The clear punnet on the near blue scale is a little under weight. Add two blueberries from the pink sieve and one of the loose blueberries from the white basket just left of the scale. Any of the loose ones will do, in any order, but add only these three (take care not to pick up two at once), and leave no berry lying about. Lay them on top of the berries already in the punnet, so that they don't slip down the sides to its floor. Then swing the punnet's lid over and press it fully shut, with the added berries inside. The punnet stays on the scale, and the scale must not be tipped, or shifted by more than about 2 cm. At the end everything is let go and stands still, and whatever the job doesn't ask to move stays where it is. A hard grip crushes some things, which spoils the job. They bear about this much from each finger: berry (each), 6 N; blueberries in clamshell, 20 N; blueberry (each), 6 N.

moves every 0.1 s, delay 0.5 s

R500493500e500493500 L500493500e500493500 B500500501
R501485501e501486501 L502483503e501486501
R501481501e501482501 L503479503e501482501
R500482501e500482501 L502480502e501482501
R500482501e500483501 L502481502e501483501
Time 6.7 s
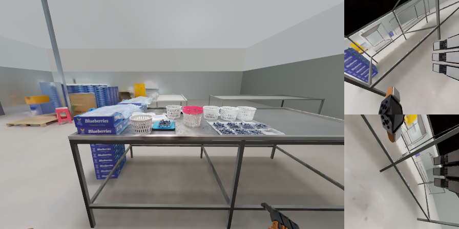C514 R610683362485578561401492485114e607645246 L403695348470528591595500531121e389643255 E500515

R501482501e500483500 L501481502e501483501
R501482501e500482500 L501481502e501482501
R500482501e501482501 L501480502e501482501
R500481501e501482501 L502480502e501482501
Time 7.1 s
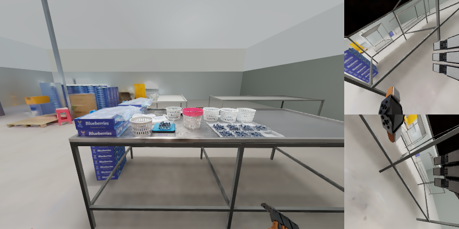C515 R607687358485578561401492486114e604650242 L401699345471528591595500531121e386648252 E500515

R501481500e501482500 L502481502e501482501
R501482500e500482500 L501481502e501482501
R500482501e500483501 L501480502e501483501
R500481501e500483501 L502480502e501483500
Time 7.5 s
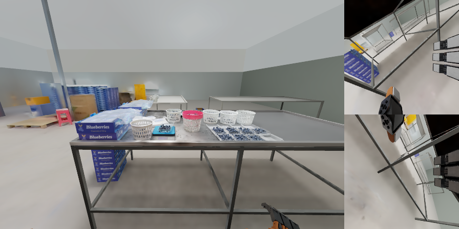C515 R612688361485578561401492486114e608650245 L405700347470528591595500531121e390648254 E500515

R501482501e500483501 L502481502e500483500
R500482501e500483501 L502481502e501483500
R500482501e500482501 L501480502e501482501
R501482501e500482501 L501480501e501482500
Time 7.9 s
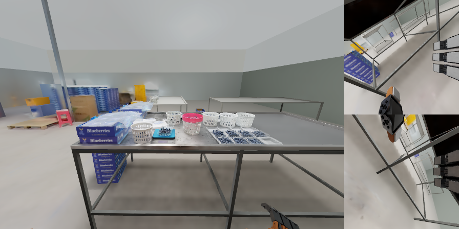C515 R613685360485578561401492486114e610647244 L406697346471528591595499531121e392645254 E500515

R501482501e501482501 L502481502e501483500
R500482500e501483500 L502481502e501483501
R500482500e500482500 L501480502e501483501
R501482501e500482501 L501480502e501482501
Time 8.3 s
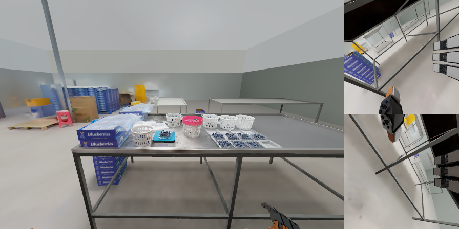C515 R611683361485578561401492486114e607646245 L404695348471528591595499530121e389644256 E500515

R501481501e501482501 L502481502e501482500
R500481501e501482501 L502481502e501483500
R500482501e500483501 L501480502e501483501
R500482501e500483501 L501480502e501483501
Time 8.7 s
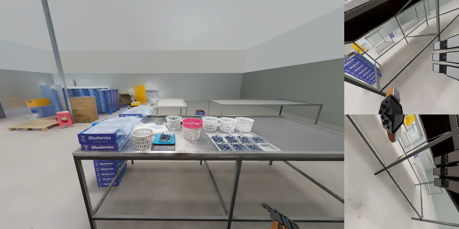C515 R612684361484578561401492485114e610647245 L406697345470528591595500532121e392645253 E500515

R501482501e500482500 L502481502e501482500
R501482501e500482500 L502481502e501482500
R500482500e501482501 L501481501e501482500
R500482500e501482501 L501480501e501482500
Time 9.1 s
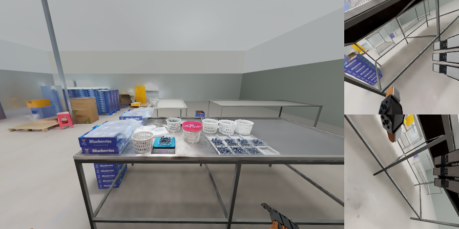C515 R611686363484578561401492485114e609648247 L404698347470528591595499532121e391646255 E500515

R500482501e500483500 L502480502e501483501
R501482501e500483500 L502481502e501483501
R501482501e501482501 L501481502e500482501
R500481501e501482501 L501480502e500482501
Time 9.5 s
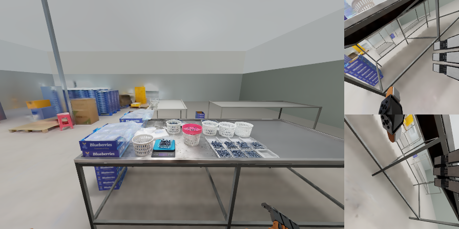C515 R609685363485578561401492485114e606648247 L402697349470528591595499531121e388646256 E500515

R500481501e500482500 L502480502e501482501
R501482500e500482500 L502481502e501482501
R501482501e501483501 L501481502e501483501
R500482501e501483501 L501480502e501483501
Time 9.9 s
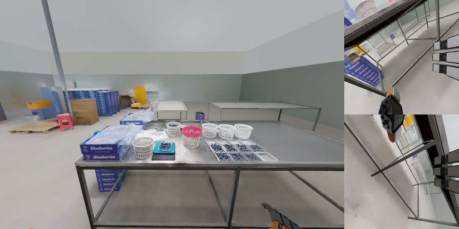C515 R610681361484578561402492484114e608644245 L404693345469528591595499532121e390642252 E500515

R500482501e500482501 L502480502e501482501
R501482501e500482501 L502481502e501482501
R500482501e500482500 L501481502e501482501
R500482500e500483500 L502480502e501483501
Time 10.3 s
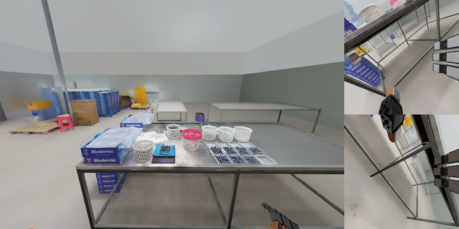C515 R610682357485578561401492485114e607645241 L403694342470528591595499531121e389643250 E500515

R501482500e501482500 L502480502e501483500
R501482501e501482501 L501481502e501482500
R501481501e500482501 L501481502e501482500
R500481501e500482500 L502480502e501483500
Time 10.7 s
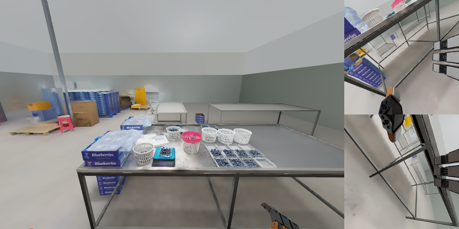C515 R612684358485578561401492486114e608646242 L405696344471528591595499531121e390644252 E500515

R500482501e500483501 L502480501e501483500
R501482501e501483501 L502481502e501483500
R501486501e501487501 L502485502e501487501
R500493500e500493501 L501492502e501493501
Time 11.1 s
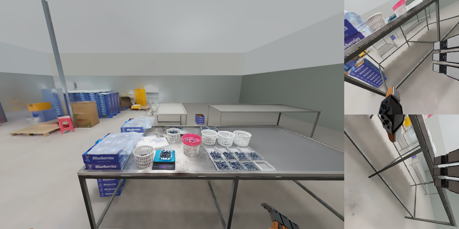C515 R611683362485578561401492485114e608646246 L405695347470528591595499531121e390644255 E500515

Re499497502 L501497502e501497500
Re499497503 L502497502e501497500
Re499497503 L502497502e501497500
Re498497503 L501498502e501497500
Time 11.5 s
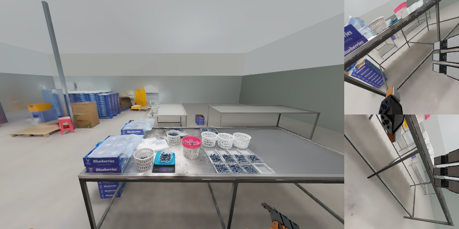C515 R608684359485578561401492486114e604648243 L401697345471528591595500531121e386646253 E500515

L501498502
L501498501
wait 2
E371667
E371667
E418620
E479550
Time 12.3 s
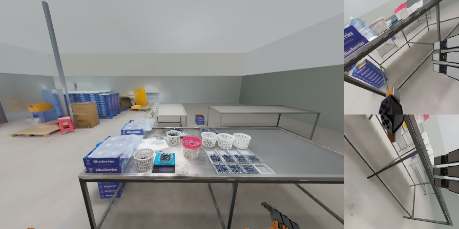C515 R610682361484578561402492484114e608646245 L403694345469528591595500532121e390644252 E497518

E499510
hold
hold
R494494497496498499500
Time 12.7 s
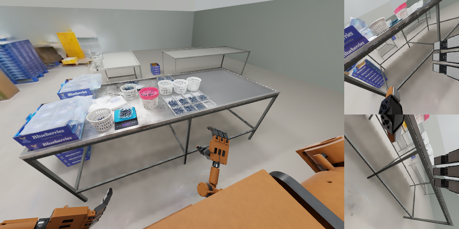C538 R560679388464578551413492451114e600642278 L373691300439528574577500564121e393640208 E478540

R488489494491497497500
R479480490485494496495
R472473488480491495495
R469469488478490495500
R468467490478491495500
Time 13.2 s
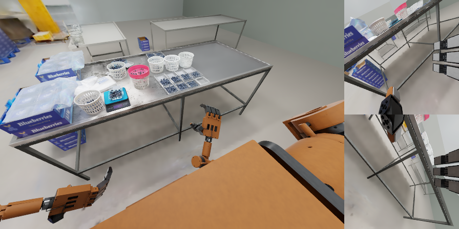C548 R544675394460579547417492444114e594638287 L365687292434528570572500569121e392637202 E474549

R466466491478490496493
R464465494478490496493
R462464497477491497500
R460463499477491498500
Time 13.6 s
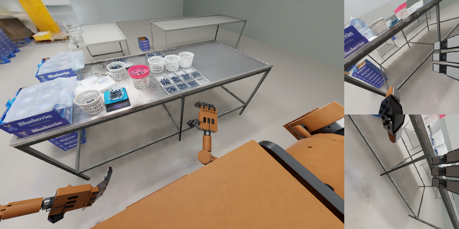C548 R535666390465591523421485440110e605637281 L365687292434528570572500569121e392637202 E474549

R459461501477490498493
R461461504477491496493
R466459502479489496500
R472457501481486496500
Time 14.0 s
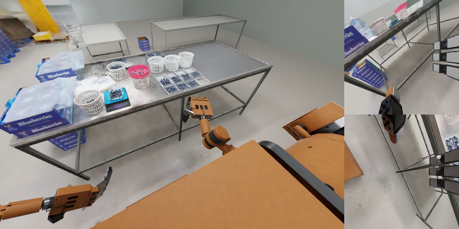C548 R523653387476596486427473438103e599637283 L365687292434528570572500569121e392637202 E474549

R487454497486482496500
R502454491490479497500
R519459486495478500500
R532461484500477502500
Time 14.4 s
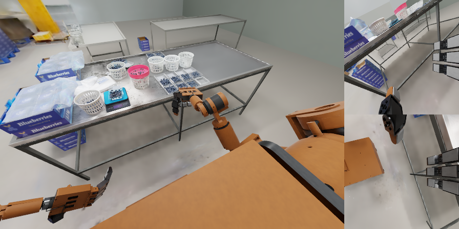C548 R508638388487587452432457440095e576632308 L365687292434528569572500569121e392637202 E474549

R540466482504477502509
R545469482505478503509
R547470485505479504506
R547470487506479504505
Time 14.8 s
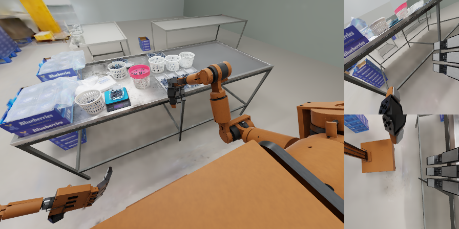C548 R505620385509576436448448432095e566618329 L365687292434528569572500569121e392637202 E474549

R544471489505479503505
R541473491504480502500
R529478495503486502500
R519485496502491501500
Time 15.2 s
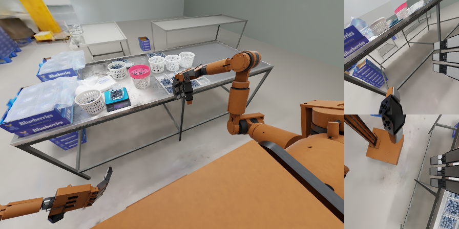C548 R522605378527580446476452416106e576614337 L365687292434528570572500569121e392637202 E474549

R509493498501495500500
R502498499
hold
hold
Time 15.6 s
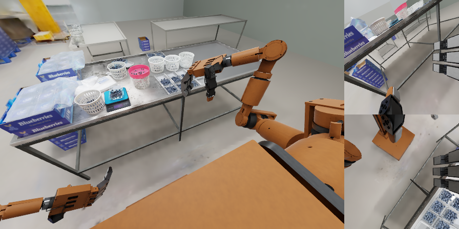C548 R541594373538584462504457410112e585608343 L365687292434528570572500569121e392637202 E474549

hold
B505500503
B510501507
B515501509
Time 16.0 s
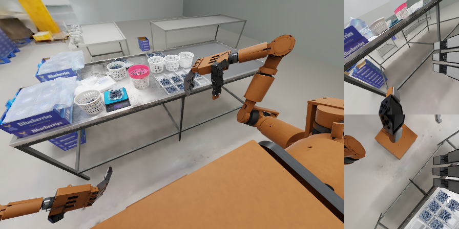C548 R544592372540585466510459410112e587606345 L365687292434528570572500569121e392637202 E474549

B518502511
B519502512
B520502512
B520502512
B520502512
B520503512
B520503512
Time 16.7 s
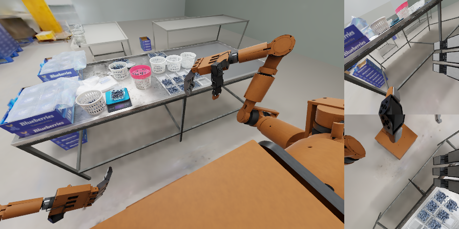C549 R548593371540585466511459410112e592607344 L370688289433528569572500570121e397638199 E474549

B520503513
B520503513
B520502513
B520502512
